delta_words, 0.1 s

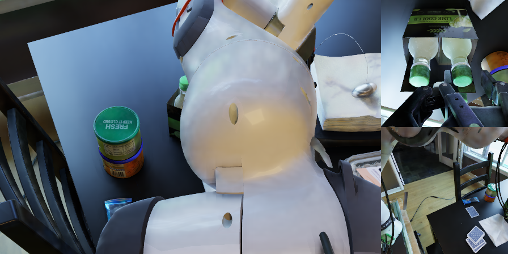R 38 716 627, -38 91 19, -50 -2 -87, 44. Camera 883, 0 80 61, 100 0 0

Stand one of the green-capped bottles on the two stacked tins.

R left 1 down 9 away 6 tipaway 1 tipright 1 open 1
